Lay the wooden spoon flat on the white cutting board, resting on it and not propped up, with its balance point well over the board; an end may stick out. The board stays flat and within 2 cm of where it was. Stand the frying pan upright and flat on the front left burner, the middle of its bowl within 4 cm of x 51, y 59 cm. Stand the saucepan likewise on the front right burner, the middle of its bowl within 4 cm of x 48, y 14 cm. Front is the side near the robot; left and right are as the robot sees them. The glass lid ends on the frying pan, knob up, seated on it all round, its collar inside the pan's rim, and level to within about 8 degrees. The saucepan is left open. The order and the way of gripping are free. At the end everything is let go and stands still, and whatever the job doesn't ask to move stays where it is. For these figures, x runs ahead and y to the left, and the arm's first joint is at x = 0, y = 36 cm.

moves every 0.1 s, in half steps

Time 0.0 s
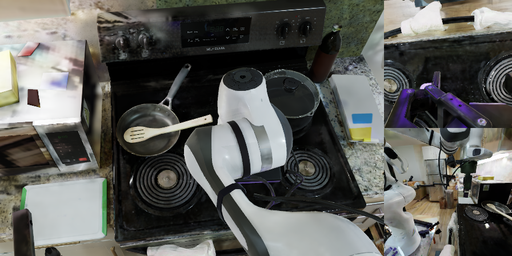C556 R531707352508600494400508500087e558627240

R496506517503490501500
R492512533504480500500
R487524559508466503494
R482526574509454505494
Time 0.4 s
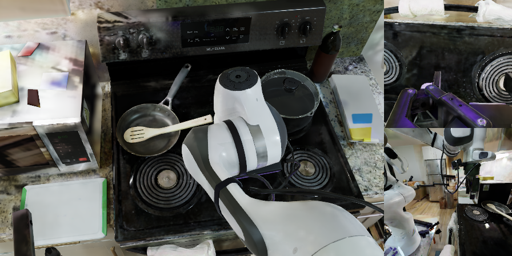C556 R529710360506600500402506480084e557626245

R480530590511446506490
R476534598511440506495
R474536603511440511490
R476536602509440512494
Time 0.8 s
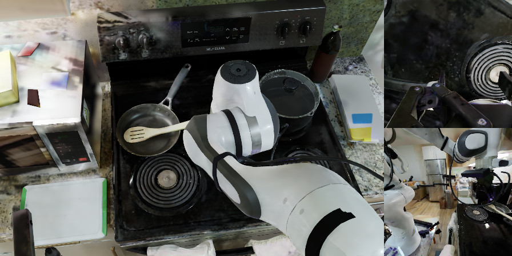C556 R524717380499600509421505439073e557624261

R473532601508438514490
R471532600505438513495
R473532599504440516491
R473532599504440516495
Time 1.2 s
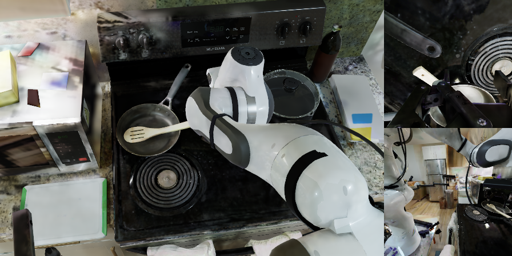C556 R518725401484598510457502410062e553626282

R473532599502438516491
R473532599500440515495
R477526589496448512492
R480520575496454510500
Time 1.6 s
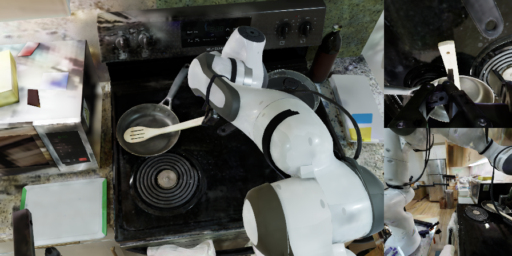C556 R514733419473596500498499400052e549635304

R483510550497468508500
R487506537498480507500
R495502515500490504500
R495498504
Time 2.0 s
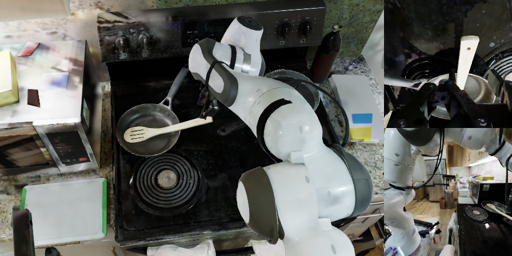C556 R512734426470595495511498401050e549641314

hold
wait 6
R495516498
R490534497499500498500
R484558498
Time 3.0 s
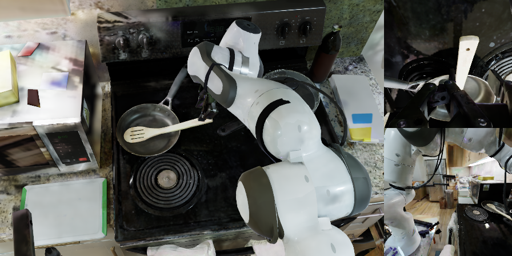C556 R510738425470595494511498401050e548642314

R481566501
R485550500
R489530500
R496510501500500500460
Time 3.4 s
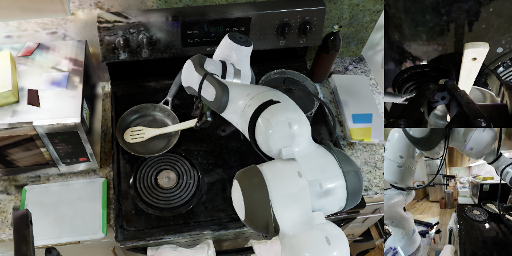C556 R507747424470595494511498401049e547644316

R499506503500500500460
R499502503500500500460
R501502502500500500462
R501502502500500500472
